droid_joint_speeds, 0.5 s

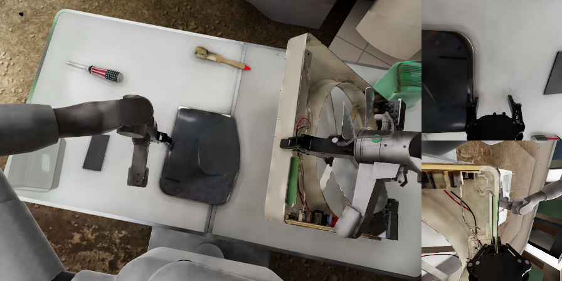R joints 103 76 -94 -121 7 -45 48, 313 -95 365, 6 73 -68, -2 68 73, 3. L joints -84 49 121 -102 31 -22 -54, 334 225 16, 0 4 -100, -8 100 4, 70. Camera 159 20 1019, 20 4 -98, 19 -98 0

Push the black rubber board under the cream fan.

[0.00, 0.00, 0.00, 0.00, 0.00, 0.00, 0.00, 1.00, -0.01, -0.03, 0.01, 0.09, 0.14, -0.22, 0.16, 0.00]
